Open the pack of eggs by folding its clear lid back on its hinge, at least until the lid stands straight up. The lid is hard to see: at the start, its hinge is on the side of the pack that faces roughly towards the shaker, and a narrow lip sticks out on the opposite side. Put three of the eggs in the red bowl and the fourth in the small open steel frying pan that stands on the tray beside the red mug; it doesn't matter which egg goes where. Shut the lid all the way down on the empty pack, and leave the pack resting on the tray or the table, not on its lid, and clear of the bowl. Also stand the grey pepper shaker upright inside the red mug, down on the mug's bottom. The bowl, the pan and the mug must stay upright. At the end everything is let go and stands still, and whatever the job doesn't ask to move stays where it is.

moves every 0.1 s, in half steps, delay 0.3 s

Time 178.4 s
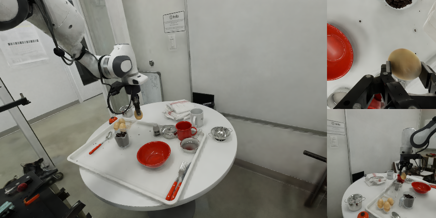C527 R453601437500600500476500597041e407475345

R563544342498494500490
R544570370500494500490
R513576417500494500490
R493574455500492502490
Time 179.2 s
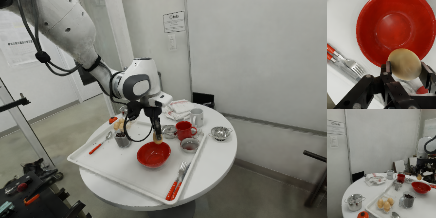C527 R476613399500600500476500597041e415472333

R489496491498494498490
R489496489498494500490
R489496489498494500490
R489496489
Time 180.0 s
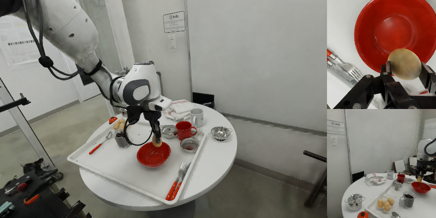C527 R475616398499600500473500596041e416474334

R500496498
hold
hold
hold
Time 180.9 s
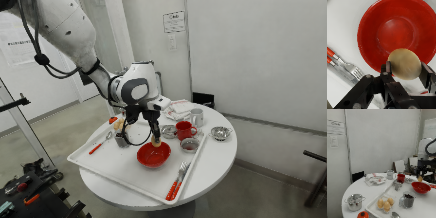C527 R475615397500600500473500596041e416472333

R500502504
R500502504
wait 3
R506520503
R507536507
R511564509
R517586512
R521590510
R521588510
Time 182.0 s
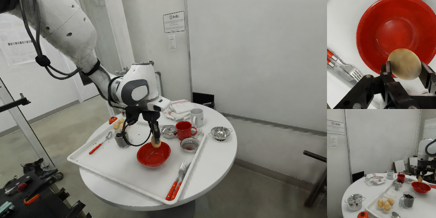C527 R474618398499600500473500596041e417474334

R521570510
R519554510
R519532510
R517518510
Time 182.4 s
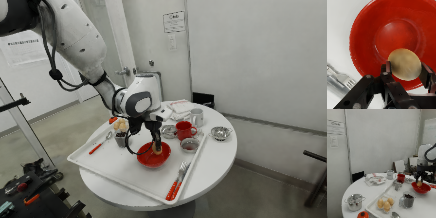C527 R474628398498600501473498596041e421480336

R517508508496500496518
R515506506496500496518
R516506504496500496518
R514506503496500496511
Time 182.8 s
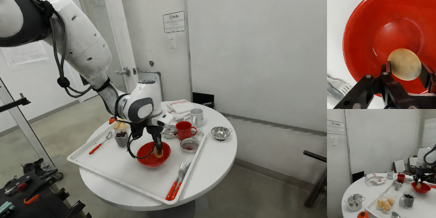C527 R474633398498600501473498596041e423484337

R512506503
R506506503
R504504502
hold
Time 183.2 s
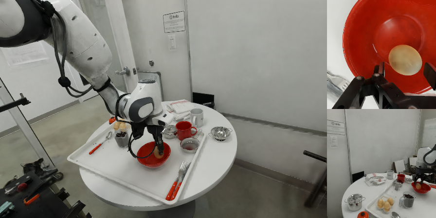C527 R476633399499600501472499596059e422484338

hold
hold
hold
hold
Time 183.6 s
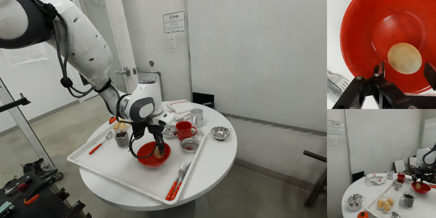C527 R476634399500600500472500596059e422485339

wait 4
R493478493
R487458489
R481410492
R472368495
R439342524
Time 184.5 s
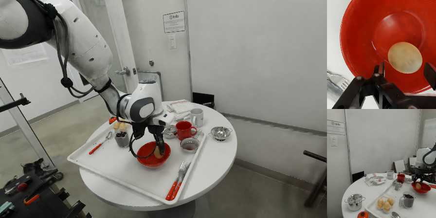C527 R477634399500600500473500596059e422485339

R406334548
R369374579
R343418598
R331460611
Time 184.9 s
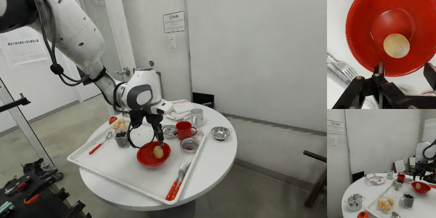C527 R476619403502600500472501596059e417477338

R333486615
R341496616
R351496619
R358496626
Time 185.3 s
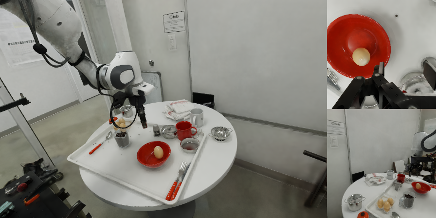C527 R456606420502600500472500596059e406469340

R363498634
R365502638
R364506640
R371532637
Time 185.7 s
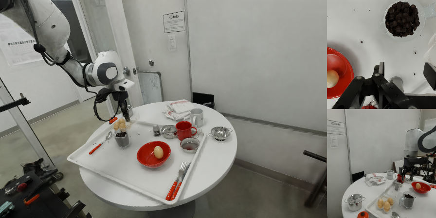C527 R430604440502600500472500596059e396471350

R375558633
R408600605
R441632578
R479626546
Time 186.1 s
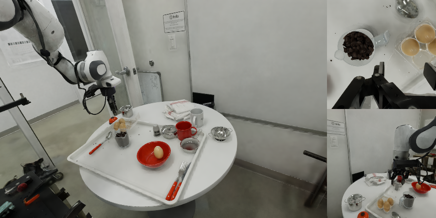C527 R411604457502600501472500596059e390476358

R501608530
R509564525
R510530523
R504506521
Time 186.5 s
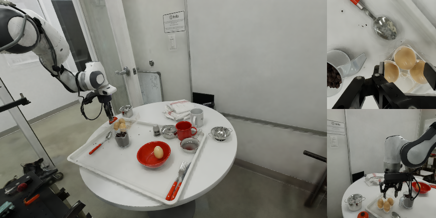C527 R400620466500600498473502596059e387489368

R500498518
R499498514
R499502510
R499504508
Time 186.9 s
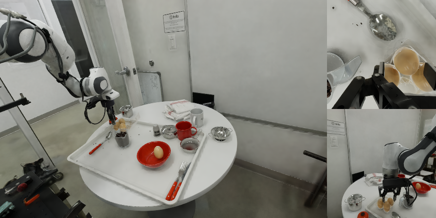C527 R402626467500600498473501596059e388495370

R499504506
R500504504
R500504502
hold
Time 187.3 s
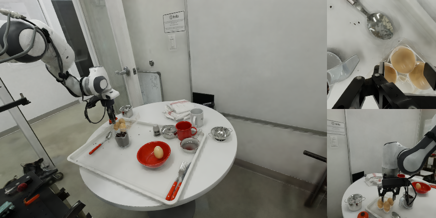C527 R401625469500600499473501596059e388495371

hold
hold
hold
hold
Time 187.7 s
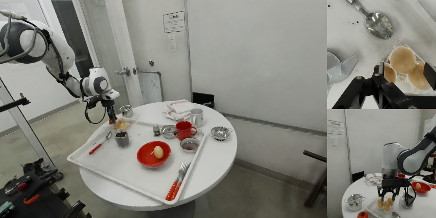C527 R402626469501600500473501596059e387496371

R499506506500494502500
R501514512500488502500
R501528514500488502500
R501542512500492502500
R499550510
R499550510
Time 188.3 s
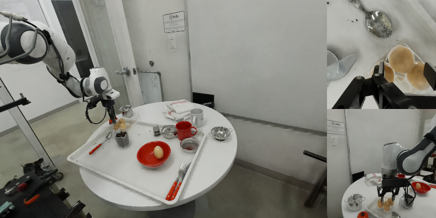C527 R402627470500600500470500595059e388497371

R499536510500500500460
R501520510500500500460
R501508508500500498460
R503500506500500498460
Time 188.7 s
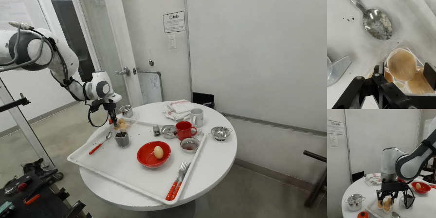C527 R402634470500600500468500595055e388502373

R500480498500500500460
R499462492500500500460
R499432488500500500460
R498404482
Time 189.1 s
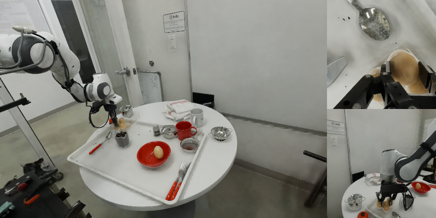C527 R402635472500600500467500595041e388503374

R499364470
R499334456494500501490
R521326420492502501490
R544328388492502503490
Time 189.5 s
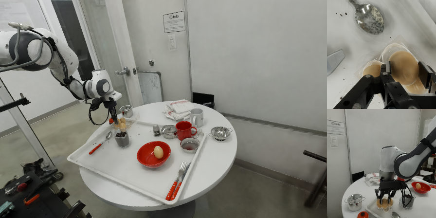C527 R403626475501600503468497595041e387498371

R575374345492502503490
R594418315492502503490
R602460296492502503490
R602486294
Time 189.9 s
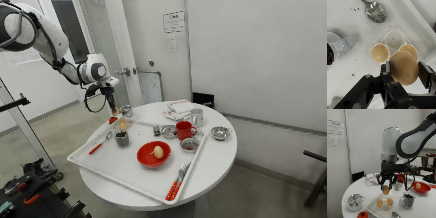C527 R407606471501600503468497595041e387485365

R598496299
R593496305500502500490
R591492311
R590490315500502500490
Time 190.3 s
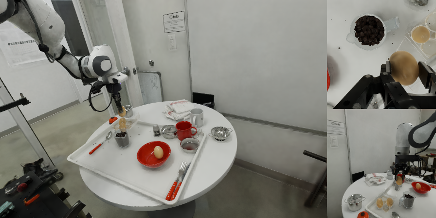C527 R426600448500600500470500595041e392472353

R590488317
R590490319500502502490
R587502324
R587514328502502500490
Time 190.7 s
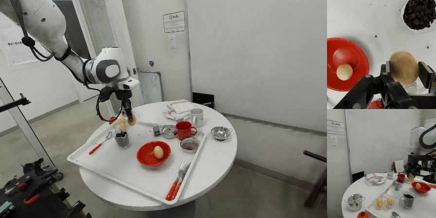C527 R445601424500600499471501596041e397465343

R565546358
R547572384
R516576427
R496576461
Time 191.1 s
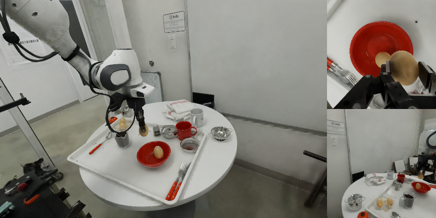C527 R463603400500600499473501596041e401463335

R486552484
R485528494
R486508497
R488498499
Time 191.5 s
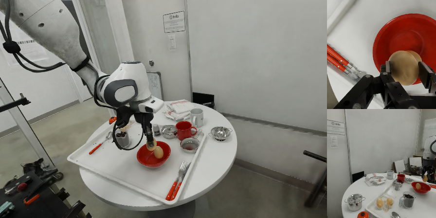C527 R468614388501600500473501596041e407466334

R488496499
R488496499
R488496497
R488496497
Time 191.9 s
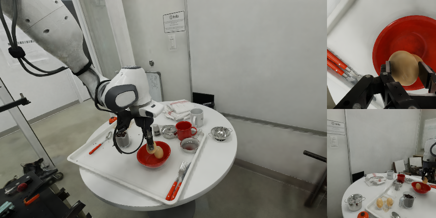C527 R468616388501600500473500596041e408467335

R490496497
R492496495
R495494493
R497494494
R499494494
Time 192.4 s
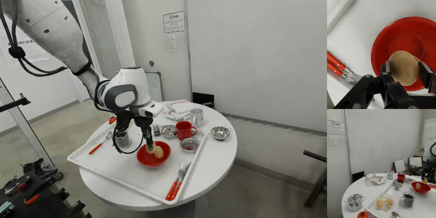C527 R467616388500600500472500596041e408467335

R498496498
hold
hold
hold
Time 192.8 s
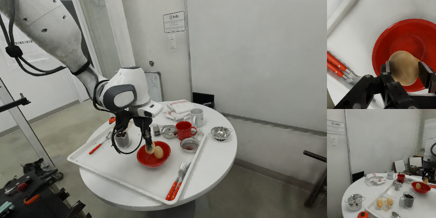C527 R467616388500600500473500596041e407466334

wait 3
R504518502
R506534505
R507564507
R509590507
R511598509
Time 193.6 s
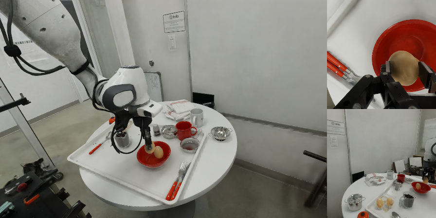C527 R466615388500600500472500596041e408467334

R515596510
R519578512
R521562512
R521542512
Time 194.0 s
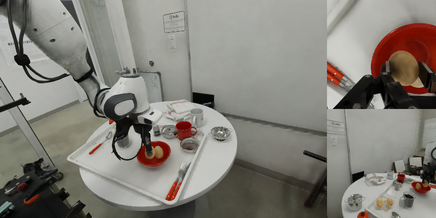C527 R465624387500600501473499596041e411471337

R521528510
R519520510498500500517
R517516508498500500518
R513514505498500500517
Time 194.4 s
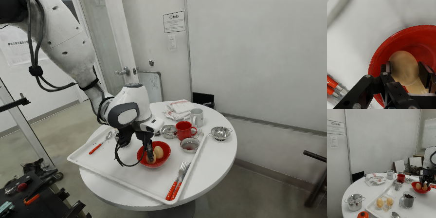C527 R465632388500600501473499596041e414476340

R508512501498500500511
R502508500
hold
R496498500
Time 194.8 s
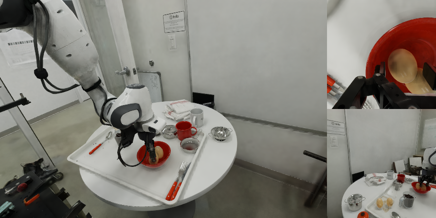C527 R468633389500600501473499596058e415478341

R496496500
R496494498
R498496496
R498496496
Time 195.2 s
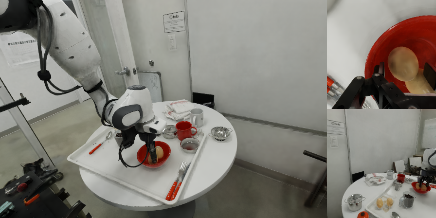C527 R468634389500600500473500596059e416479342

R498496498
R498494498
R498494500
R498494500
R494476495
R489458491
R485416494
R478382496500502500500
R457358524500510500500
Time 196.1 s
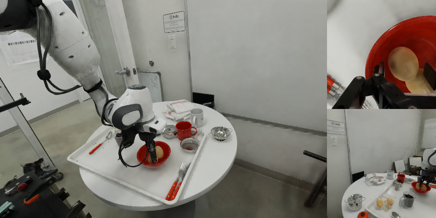C527 R468633389500600500473500596059e415478341

R436346550500518500500
R408380587500528500500
R389418613498534500500
R382462628498540500500
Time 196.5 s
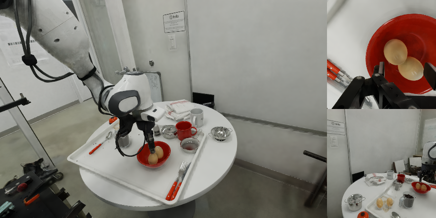C527 R466616393500600500475500597059e407469338

R385492635498542500500
R399506640498544500500
R410510645498546498500
R418516650498546498500
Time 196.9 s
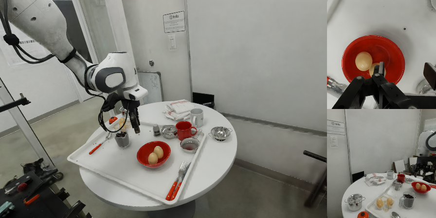C527 R451604410499600501489499599059e397463339

R417520654498546498500
R417524658498546500500
R419526660498546500500
R425554655498544498500
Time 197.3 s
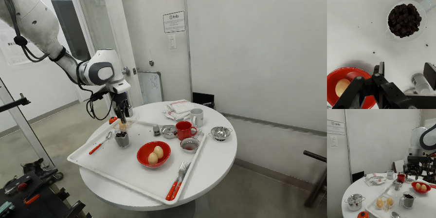C527 R431602433499600501511499599059e389466349

R432582650498542498500
R455620616498534498500
R477646584498526498500
R503636551498518498500
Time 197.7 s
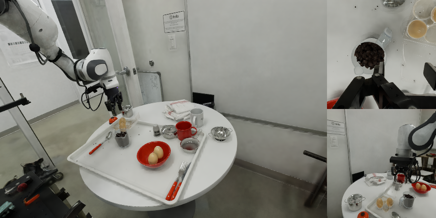C527 R418603452499600501528500596059e384473358

R517616532498512496500
R523574527502508496500
R520542524504508496500
R516522522504506496500
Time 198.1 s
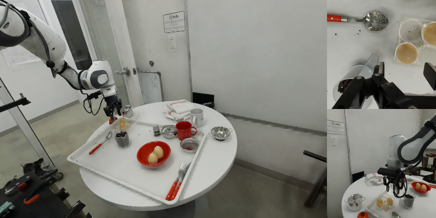C527 R410619462498600498538502593059e381487368

R512516519504506496500
R510516515504506496500
R509520511504506498500
R509520509502504498500
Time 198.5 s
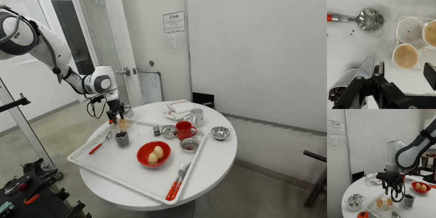C527 R412624464499600498538502592059e382492371

R507516507
R506510505
R504502504
hold
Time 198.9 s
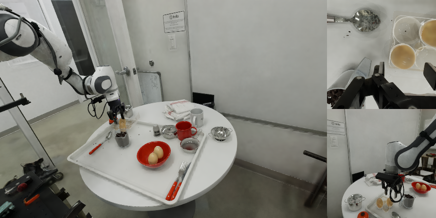C527 R412625465499600499540501592059e382493371

R500496500
R500496498
R500498496
R500498496
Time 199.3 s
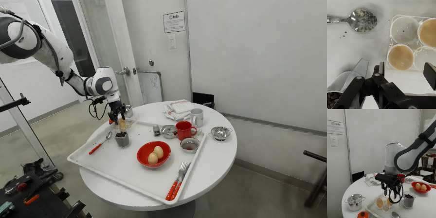C527 R413626466500600500541500591059e382495372

R500498496
R498498496
R498498496
R498498496
R498510498500502500500
R498522500500504500500
R498534504500506500500
R499546508500508500500
R501550514502508500500
R500548518502508498500
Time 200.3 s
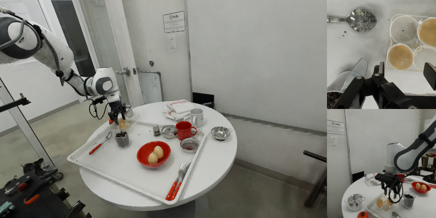C527 R413627465500600499542501591059e382496372

R500536520502506498460
R500524518502506500460
R500512518504504500460
R498508516504502500460
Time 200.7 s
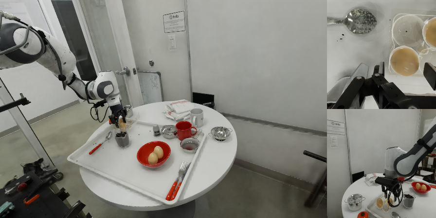C527 R413632465500600498544502590057e383499374

R497488508502502500461
R496470504502502500461
R494442497502502500461
R493418491
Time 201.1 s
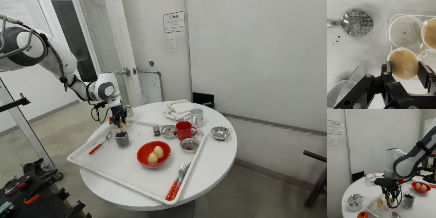C527 R413634466500600499545501589039e383500374

R494380483
R493354471
R510338441
R525332414494502501490
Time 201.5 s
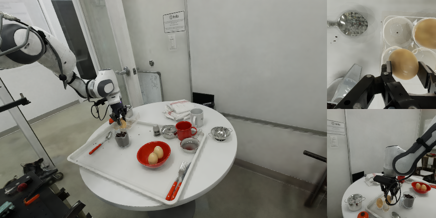C527 R414628468501600501545499589039e382497373

R552368373494502501490
R571404341494500503490
R584450318495500506490
R589480310495500506490
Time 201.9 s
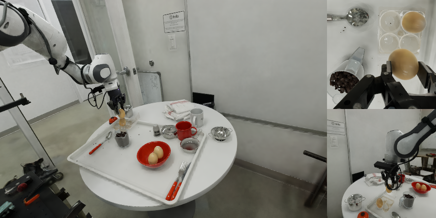C527 R418607466502600502547497588039e382485367

R588496316
R585502324
R583500330
R582498334
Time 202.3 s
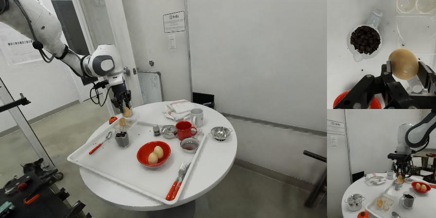C527 R436599442501600498549501587039e386471355

R579510340504498502490
R579522344
R558550371
R541572400
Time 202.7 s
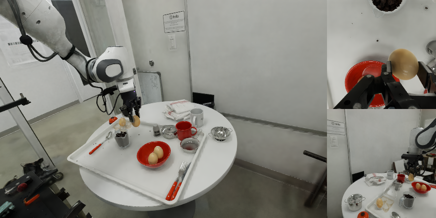C527 R451601422501600498549502587039e391467348

R517572439
R501570470
R493548491
R490528501
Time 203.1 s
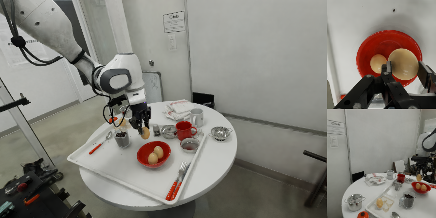C527 R462608402500600498550501587039e396466344

R492510503
R496500504
R496498502
R496498502
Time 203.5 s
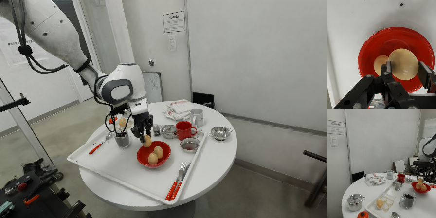C527 R462615400500600498550502587039e399469347

R496498500
R496498498
R496498496
R496498496
